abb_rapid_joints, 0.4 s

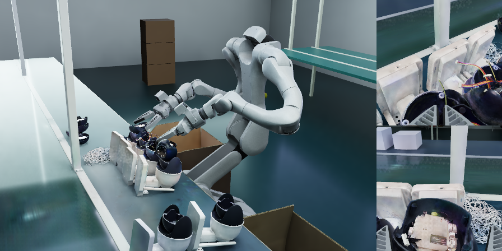R joints -109 -2 9 -140 -6 -48 28, 535 -212 176, 88 24 -42, 26 -97 0, 110. L joints 80 56 27 -142 -74 44 38, 506 47 186, 72 -40 -56, -50 -87 -1, 5. Camera 974 1677 875, -33 -88 -34, -94 35 0
T_ROB_R: MoveAbsJ [-108.9,-2.0,8.8,-139.7,-6.3,-47.9,27.6], vmax, fine, tool0;
T_ROB_R: g_MoveTo 109.8;
T_ROB_L: MoveAbsJ [79.7,56.4,27.0,-141.9,-73.7,43.9,38.4], vmax, fine, tool0;
T_ROB_L: g_MoveTo 5.0;

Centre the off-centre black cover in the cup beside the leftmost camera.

T_ROB_R: MoveAbsJ [-109.2,-2.1,9.0,-141.0,-6.3,-49.0,27.8], vmax, fine, tool0;
T_ROB_R: g_MoveTo 112.5;
T_ROB_L: g_MoveTo 0.7;
